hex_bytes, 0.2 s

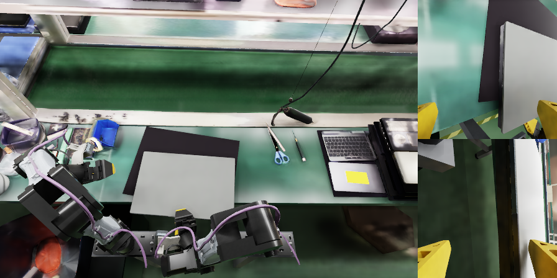R -87 912 203, -40 49 77, 7 -82 56, 75. L -346 805 340, 52 77 35, 83 -56 -1, 92. Camera 913, 2 86 51, 100 -2 0

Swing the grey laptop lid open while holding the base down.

8908CB7AE79985E7E71A17FC80380B800800800000
